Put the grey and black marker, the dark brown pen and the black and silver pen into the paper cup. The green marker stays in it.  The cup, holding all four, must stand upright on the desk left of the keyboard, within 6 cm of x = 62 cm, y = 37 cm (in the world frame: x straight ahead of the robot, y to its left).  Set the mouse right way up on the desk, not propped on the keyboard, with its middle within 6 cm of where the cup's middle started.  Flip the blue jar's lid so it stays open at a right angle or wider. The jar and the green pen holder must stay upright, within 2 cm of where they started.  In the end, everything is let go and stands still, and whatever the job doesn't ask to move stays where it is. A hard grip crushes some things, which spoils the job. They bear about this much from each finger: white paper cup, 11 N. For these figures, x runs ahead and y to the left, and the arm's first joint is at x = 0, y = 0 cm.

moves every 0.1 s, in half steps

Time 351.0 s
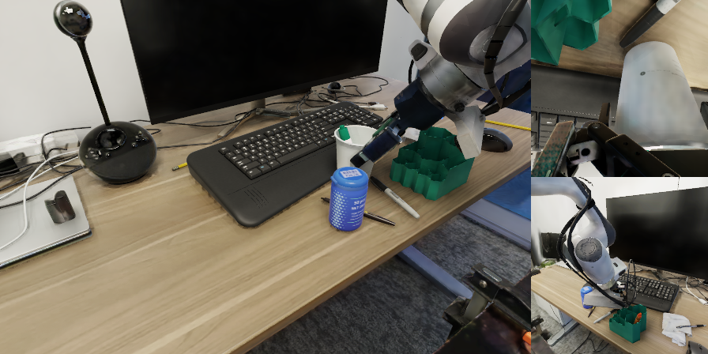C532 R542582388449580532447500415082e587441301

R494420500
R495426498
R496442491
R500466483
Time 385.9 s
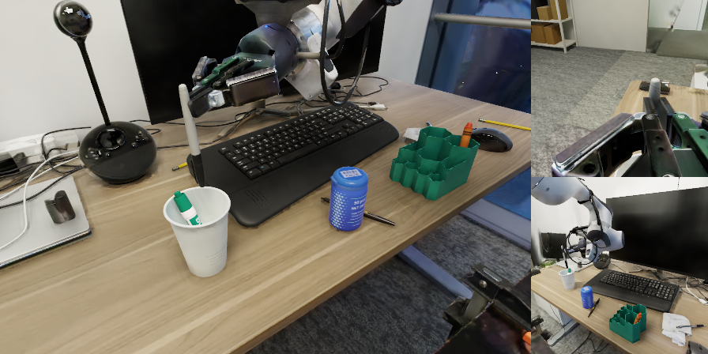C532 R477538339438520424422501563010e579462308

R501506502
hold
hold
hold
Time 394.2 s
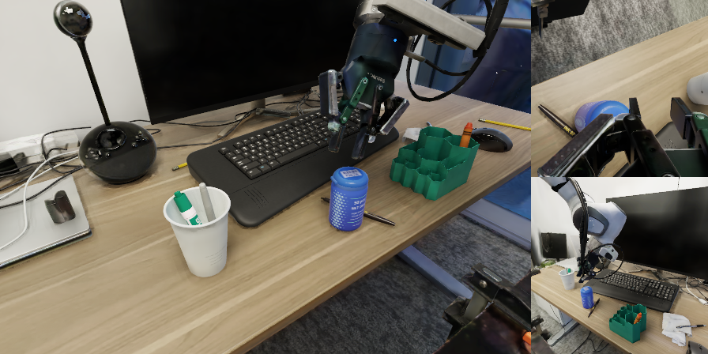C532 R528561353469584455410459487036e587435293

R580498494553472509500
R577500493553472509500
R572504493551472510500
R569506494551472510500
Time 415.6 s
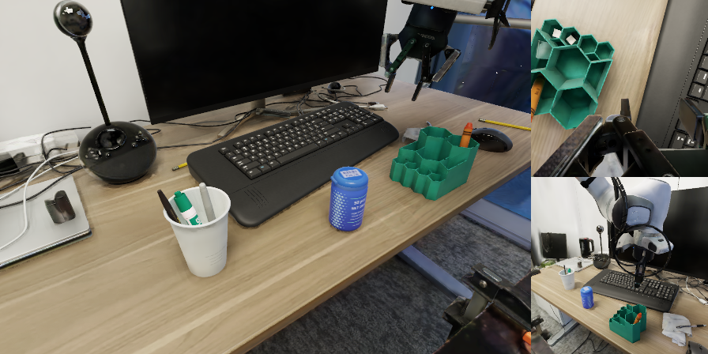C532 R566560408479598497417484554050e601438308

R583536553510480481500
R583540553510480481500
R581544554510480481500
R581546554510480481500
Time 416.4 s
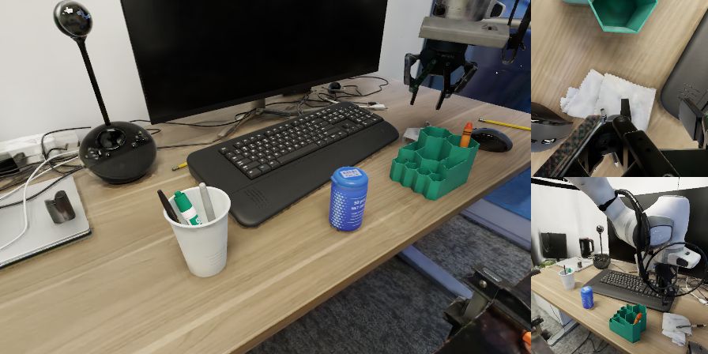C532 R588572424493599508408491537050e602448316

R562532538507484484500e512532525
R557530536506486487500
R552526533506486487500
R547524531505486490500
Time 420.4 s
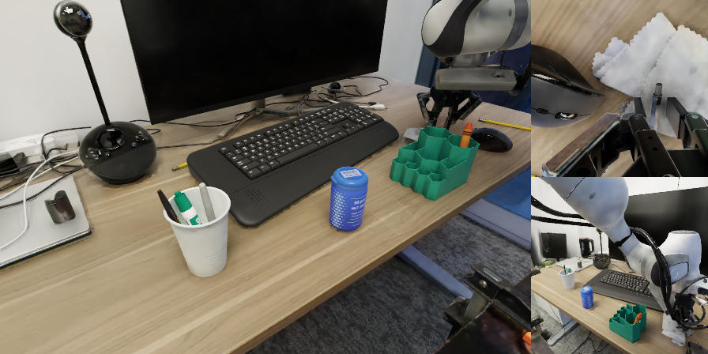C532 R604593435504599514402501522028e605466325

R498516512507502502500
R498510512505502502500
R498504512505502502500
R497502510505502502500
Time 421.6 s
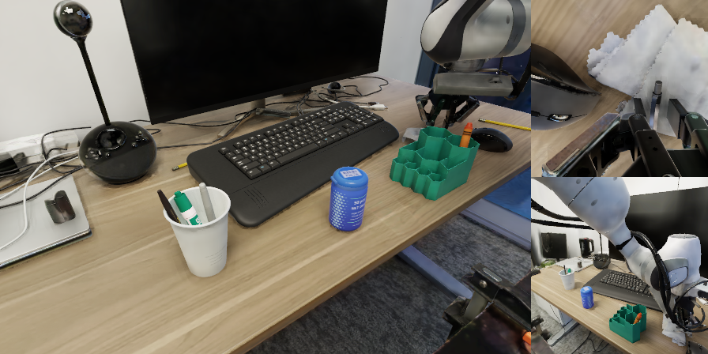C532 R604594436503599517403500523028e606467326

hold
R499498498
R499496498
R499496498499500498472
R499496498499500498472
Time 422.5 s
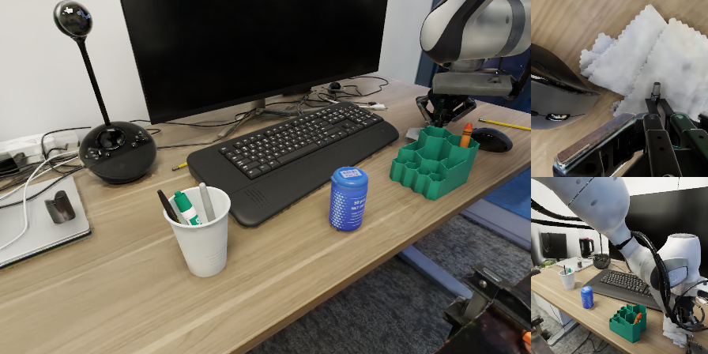C532 R604594436503599517403499523007e606467326

R503498497499500498493
R503498497
R503498497
R503498497
R503498497
R501470491
R499442486
R496416478
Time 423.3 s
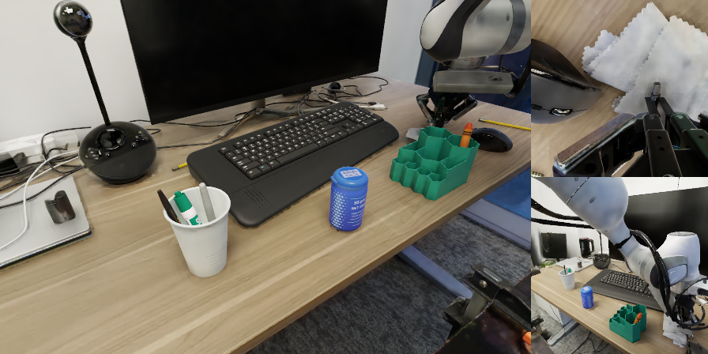C532 R604591437505598518403500522007e605466325

R495396472
R496416469
R499444470
R500472474
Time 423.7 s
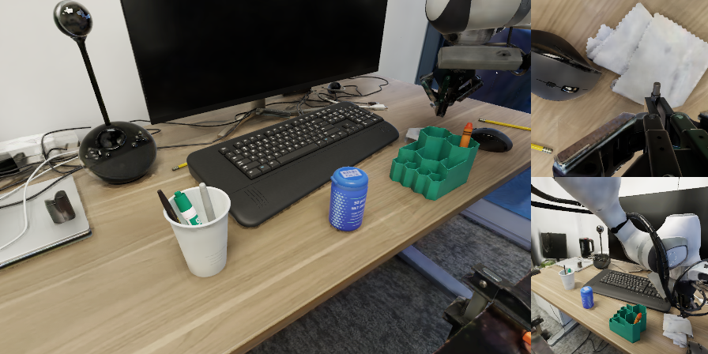C532 R603580435504598518403500523007e604458322

R503490480
R502496484
R503494490
R500492496
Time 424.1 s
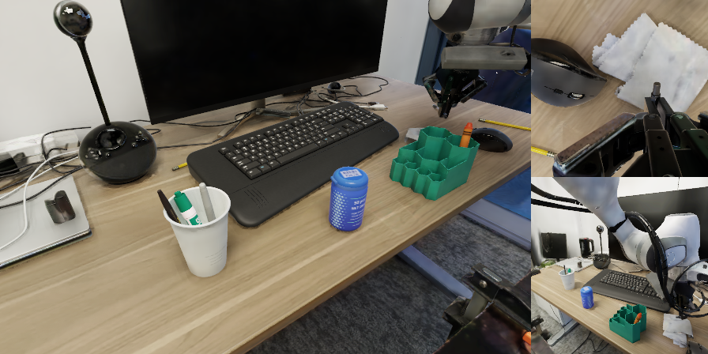C532 R604581433504598517403501523007e604456321

R497490499
R496494501
R496498501
hold
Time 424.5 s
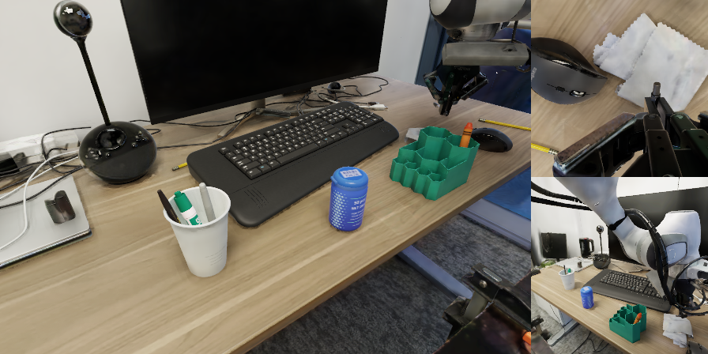C532 R604579433504599516403501523007e605455321

R498504501
R498504501
hold
hold
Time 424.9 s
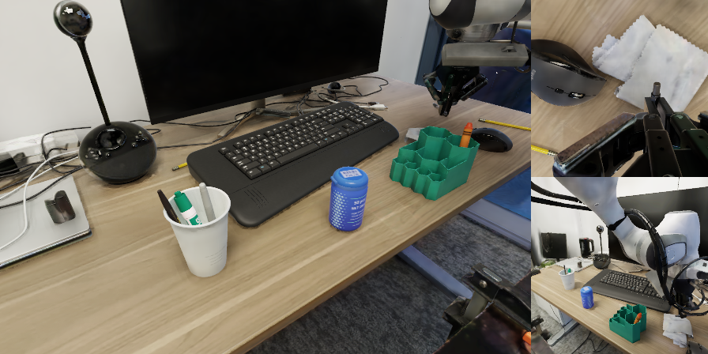C532 R603579433504599516403500523007e605455321

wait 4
R480490488493502505493
R457478472486504508493
R436464459481506512493
R426452454477508513493
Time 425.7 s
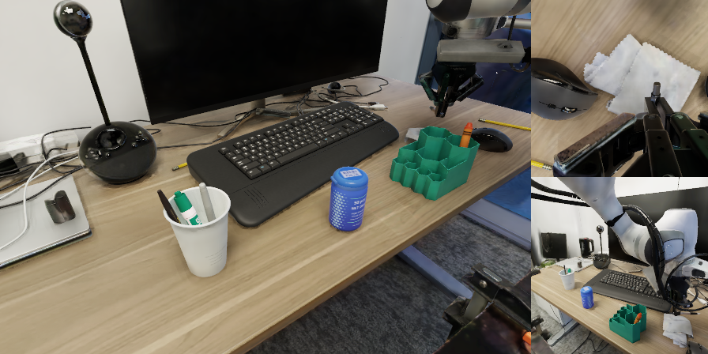C532 R598578428501600510403499525007e605453320

R421448454477508513493
R421448452475508514493
R421452452475508514493
R421456452475508514493
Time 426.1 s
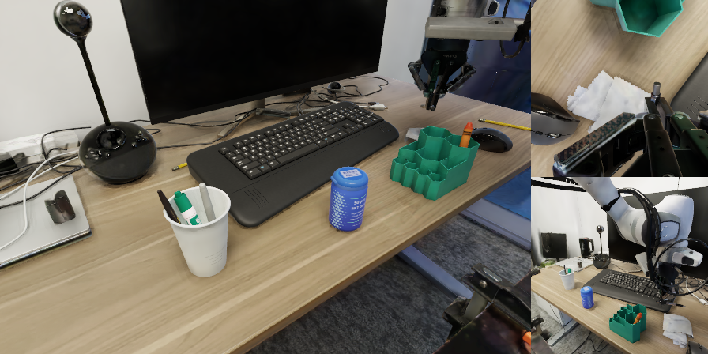C532 R588571421496600497404497528007e604449317

R419456452476508516493
R417458453476508516493
R415458454476510516493
R415458454476510516493
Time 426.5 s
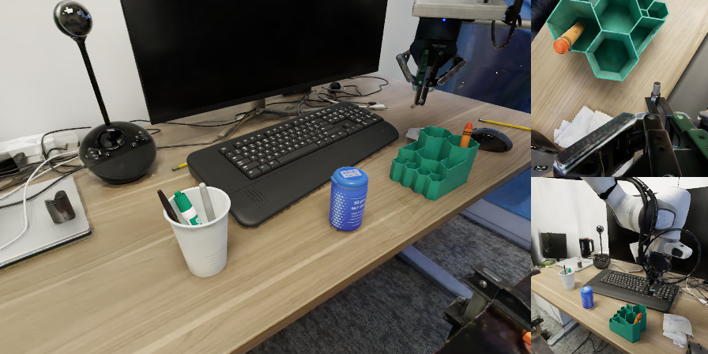C532 R577565413490598485405495532007e604447316

R413460455476510516493
R413460453476510516493
R413462453476510516493
R413462453476510516493
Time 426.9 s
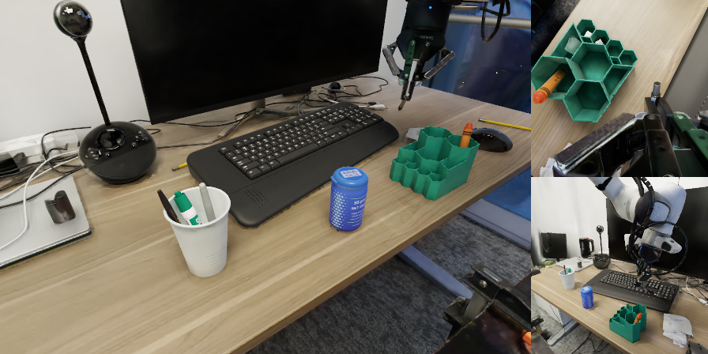C532 R566560405483595474407493537007e604446315

R411464454476508516493
R411464454476508516493
R411466454476510516493
R411468455476510516493
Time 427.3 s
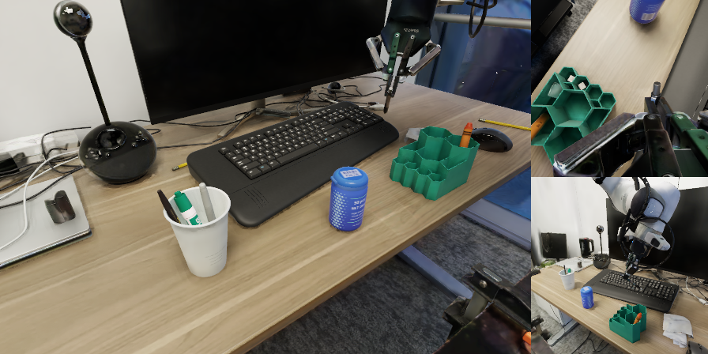C532 R554555396476590463409492541007e603446315

R411470455476510516493
R410470456474510517493
R410472456474510517493
R410474458474510517493
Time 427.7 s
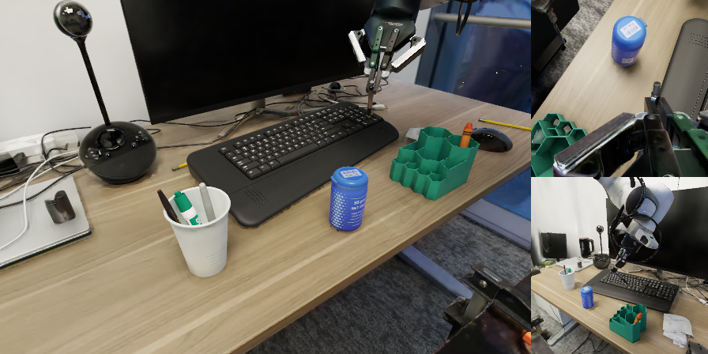C532 R544550389470584455411492544007e602446315

R411476460474510517493
R409478461474510517493
R409478461474510517493
R409478461474512517493
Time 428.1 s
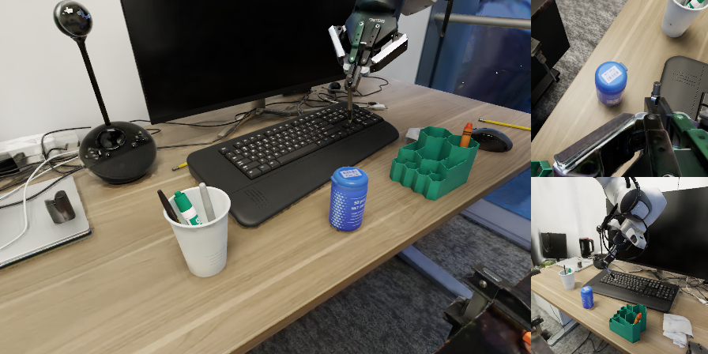C532 R531546379463575446413492549007e601447315

R409476461474512517493
R410476462472512517493
R412476462472510517493e494530517
R412476462472510517493
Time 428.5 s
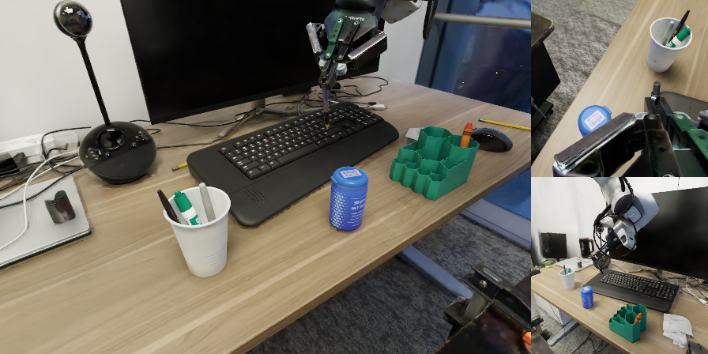C532 R520542371456566439416493553007e600448315

R412476462472510517493
R411476464472512517493
R411478464472512517493
R410480462472512517493
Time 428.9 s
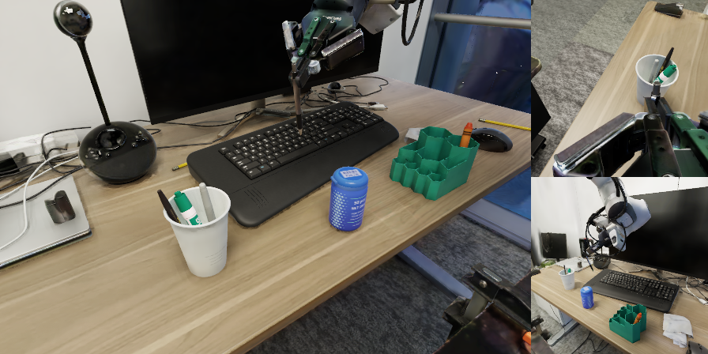C532 R508538363449555433418494557007e599450315

R412482462472512515493
R412484462472510515493
R413488459472510515493
R411492460472512515493
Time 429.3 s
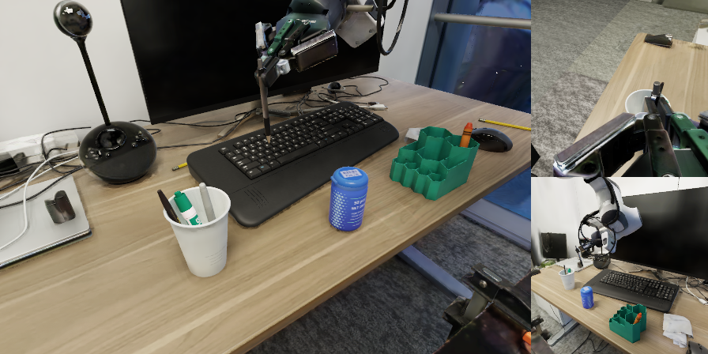C532 R496535355444542429420496560007e597452316

R414496463472512515493
R421502469475510514493
R433506477480510510493
R450508492486510508493
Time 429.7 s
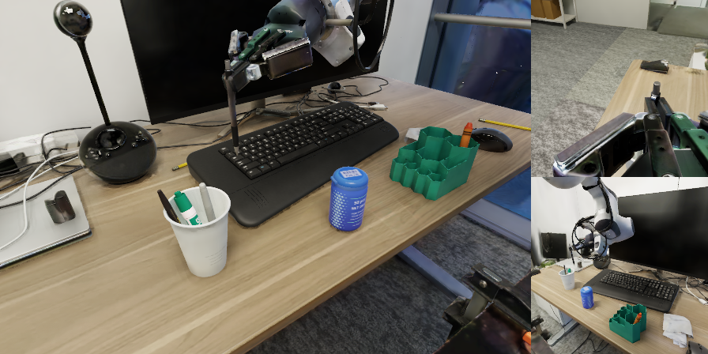C532 R487533348440531426422498562007e595455316

R454508499490510506493
R456506502490510506493
R456508502491510504493
R457510504491510504493
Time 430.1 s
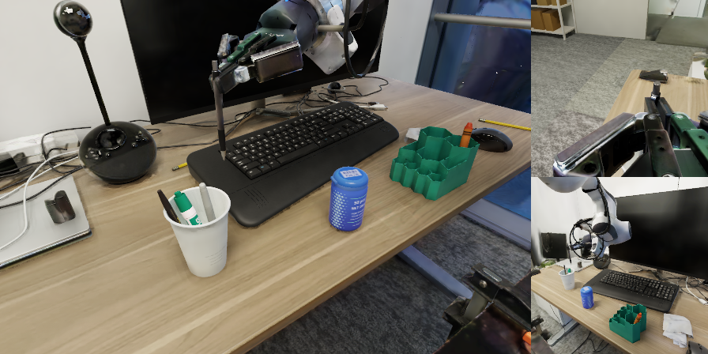C532 R484533345439526425422500563007e594457317

R459512505493510503493
R460512507493510505493
R460512507493510505493
R460512507495510504493
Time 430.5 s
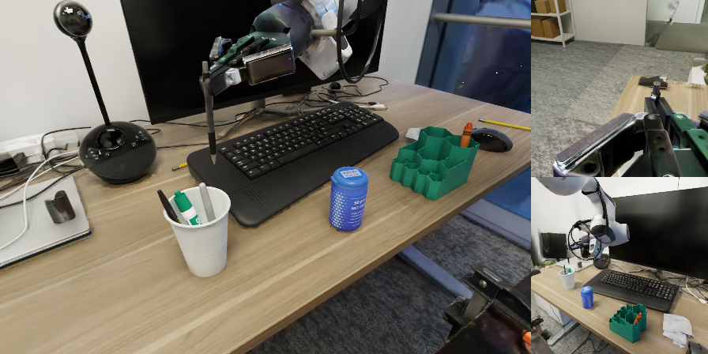C532 R482533343438523425423500564007e594457317

R463514510496510501493
R469514514496508501493
R474512517498508501493
R475512518498508501493
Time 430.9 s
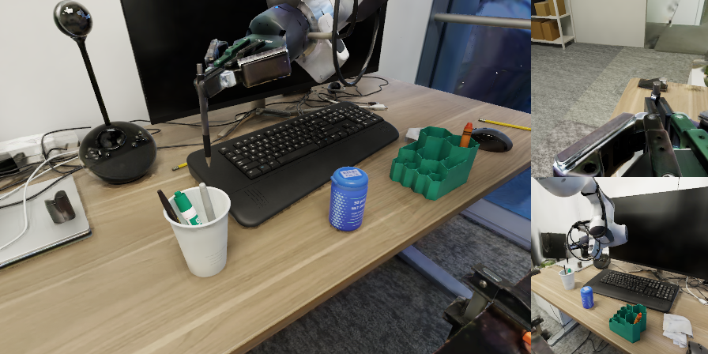C532 R481533342438522425423501564007e593458317

R475512518498508501493
R475512518498508501493
R481512516498506501493
R487512511
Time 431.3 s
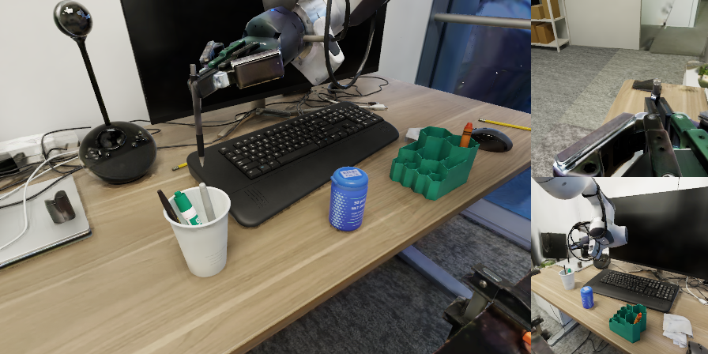C532 R478534344436521426425501566007e592460317

R495508509
R498504505
hold
R502496499
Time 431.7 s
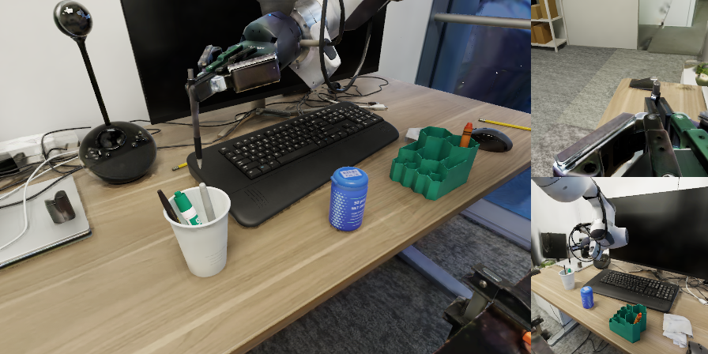C532 R477535345435521427425501567007e591461317

R504496499
R503498497
R505498496
R505498496
R505498496
R505498496
R505498496
R504518494
R501536491
R498560490
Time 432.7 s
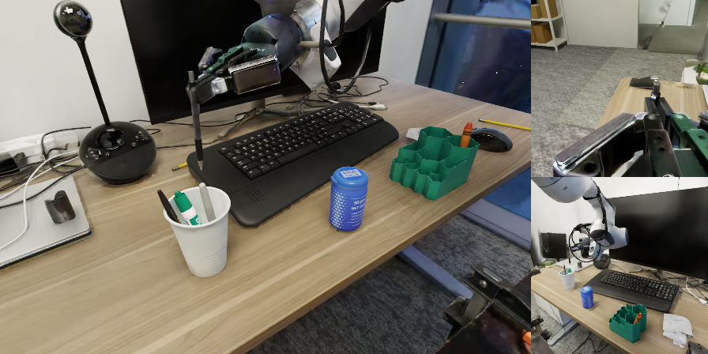C532 R477536345435521427425502566007e591462317

R496578491
R493590494
R489594500
R487592505504502505493
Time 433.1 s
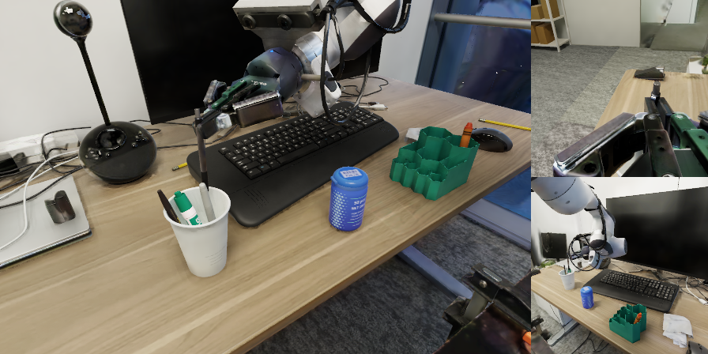C532 R478548343436521426425504566007e589467319

R484582508506500504493
R484568508506500504493
R487556510506500504493
R488548509506500504493
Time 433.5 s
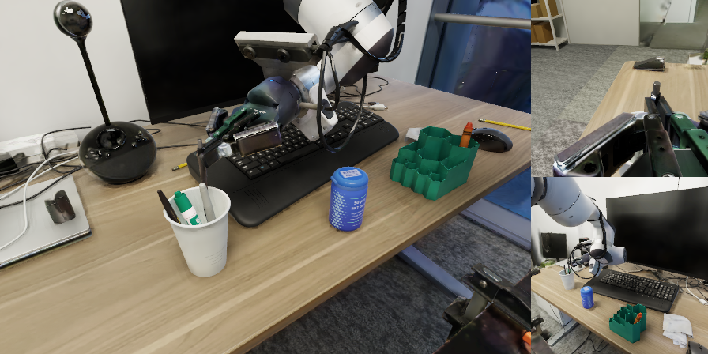C532 R477557342435520427426504567007e588474320

R490542508506500504493
R490534508506500504493
R492530507506500504493
R492530507506500504493
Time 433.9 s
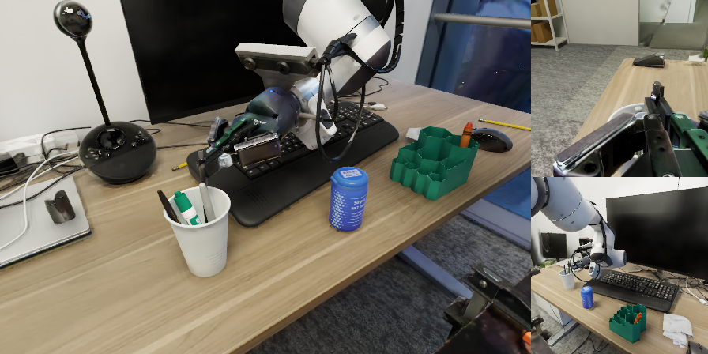C532 R477560342435520427426504567007e587477320

R492530507508500503493
R494532507507500502493
R493534505505500502493
R493528505505498502493
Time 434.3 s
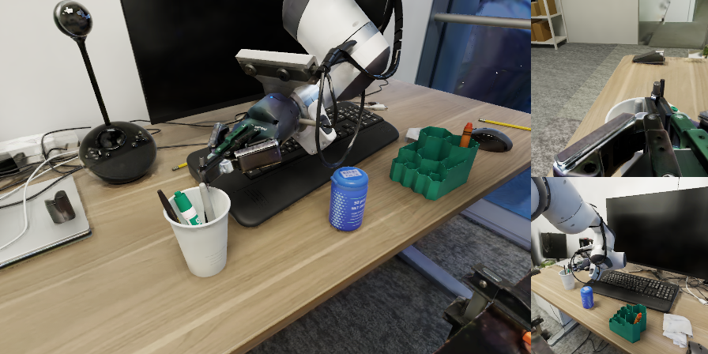C532 R477562342435520427426504567007e587478320

R494524507506498504493
R494518507506498504493
R494516507506498504493
R496514506505498502493
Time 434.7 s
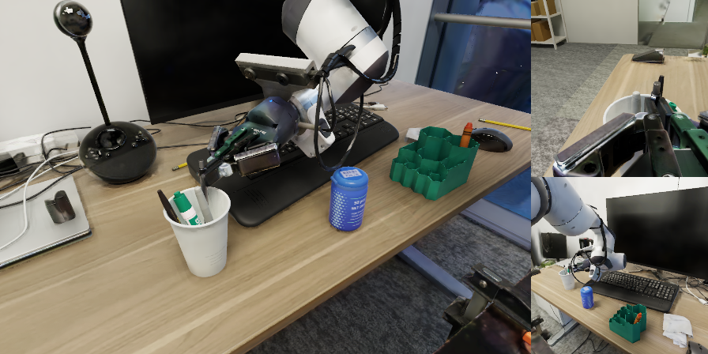C532 R477564342435520427426503567007e587480320

R496512506505498502523
R497512503505498502523
R499510503504498500522
R500506500503500501512
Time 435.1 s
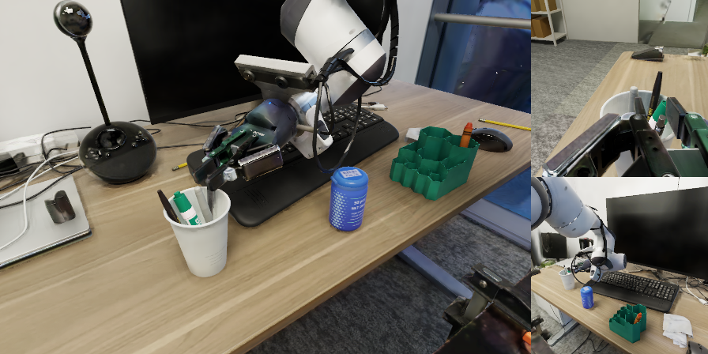C532 R476565343435521427425501566029e587481320

hold
hold
hold
hold
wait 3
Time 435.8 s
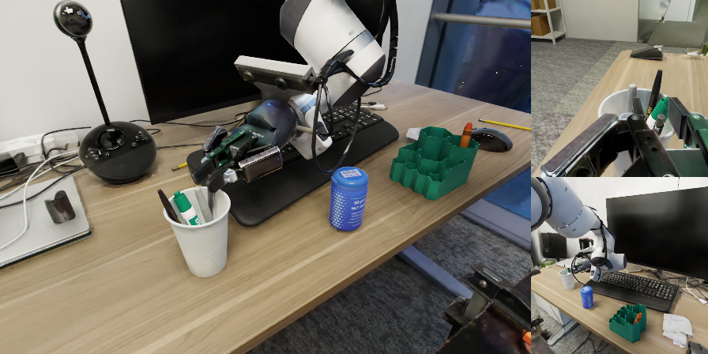C532 R476565343435521427425500567030e586481320

hold
hold
hold
R504498500
R504498500
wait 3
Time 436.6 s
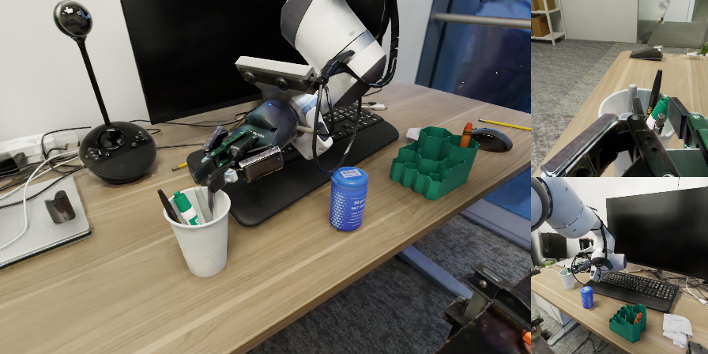C532 R476565343435521427426500567030e587481320

hold
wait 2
R513476512
R526456526
R543446539504496499500
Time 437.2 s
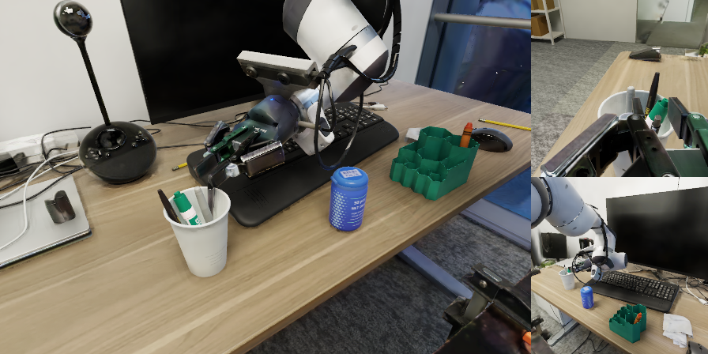C532 R477563345434522428426499567030e588480321

R560444543506492500500
R574458542510486498500
R584476538514482497500
R589494536518478497500
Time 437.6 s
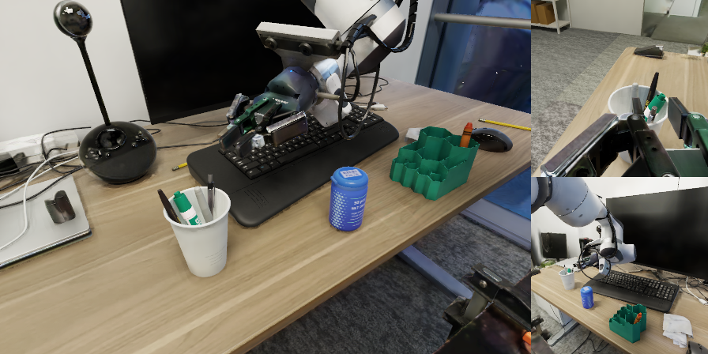C532 R488557352438527426423496563030e592475322

R589502536522476500500
R588506538522476502500
R587506541524476501500
R586506543524474501500
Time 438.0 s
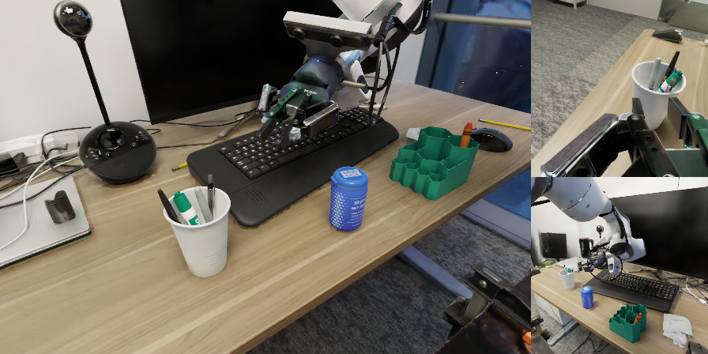C532 R501558358446536424417489554030e595473323

R586504543524474501500
R584502544524474501500
R586502543524474501500
R586504543524472501500
